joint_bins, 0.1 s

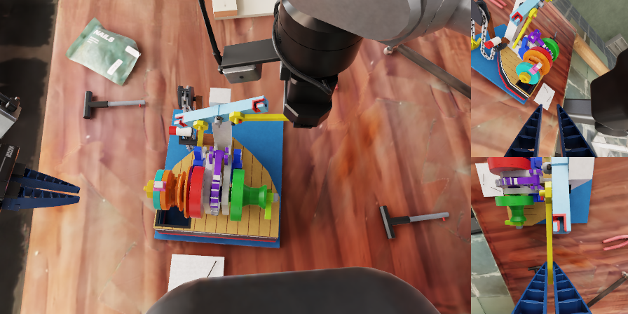R joints -125 -56 95 -86 58 -89 63, 386 -124 283, -4 -2 -100, 99 -15 -3, 7. L joints -52 95 -57 -92 -20 -78 -31, 303 221 245, -10 -86 -51, -77 -26 59, 20. Camera 134 -7 775, 37 -3 -93, -7 -100 0

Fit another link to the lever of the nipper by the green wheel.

128 128 128 128 128 128 128 0 128 128 128 128 128 128 128 51
